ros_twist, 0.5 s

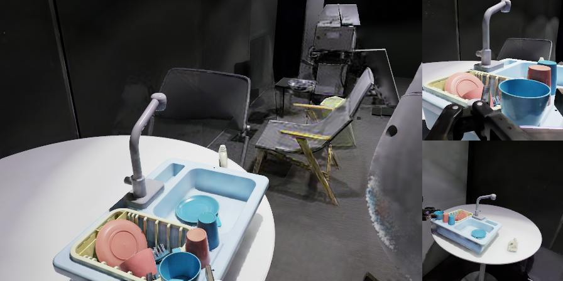R 534 210 136, 63 -78 3, -78 -63 -2, 72. Camera 344 479 497, 42 -80 -43, -89 -46 0

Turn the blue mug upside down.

twist: {linear: {x: -0.001, y: -0.001, z: -0.001}, angular: {x: 0.00, y: 0.01, z: 0.01}}
gripper: {position: 0.072}
